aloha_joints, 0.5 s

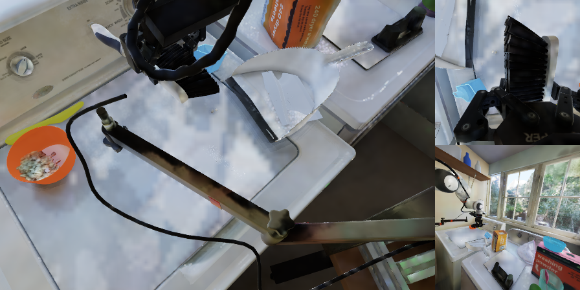R joints 40 30 14 -90 -5 120 31, 545 -424 142, 4 5 -100, 92 38 5, 71. Camera 566 -62 533, -13 -44 -89, -96 28 0
[0.694, 0.524, 0.239, -1.572, -0.083, 2.090, 0.543, 0.85]

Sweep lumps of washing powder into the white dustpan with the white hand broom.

[0.615, 0.467, 0.267, -1.742, 0.053, 2.251, 0.435, 0.38]
